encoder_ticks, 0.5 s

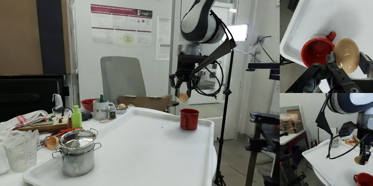R joints -41 22 10 -133 -2 156 32, 454 -259 167, 4 6 -100, 88 47 6, 43. Camera 345 485 323, 38 -90 -20, -92 -39 1
1576,2300,2161,538,2026,3819,2410,43

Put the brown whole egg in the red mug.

1574,2321,2118,553,1977,3828,2392,3
